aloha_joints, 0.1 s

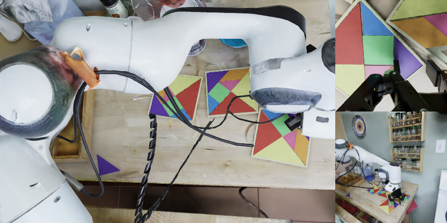R joints 34 62 -76 -129 76 117 55, 379 -335 17, 0 1 -100, 59 -80 -1, 44. Camera 144 -205 856, 28 24 -93, 7 -97 -23
[0.598, 1.079, -1.319, -2.255, 1.329, 2.044, 0.954, 0.50]

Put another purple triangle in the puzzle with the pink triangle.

[0.615, 1.059, -1.350, -2.257, 1.299, 2.040, 0.877, 0.04]
